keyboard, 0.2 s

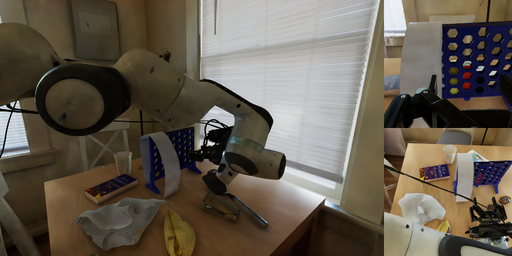R 8 261 729, -69 10 71, 72 3 69, 80. Camera 461, 0 23 97, 100 1 0

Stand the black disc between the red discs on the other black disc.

> x1
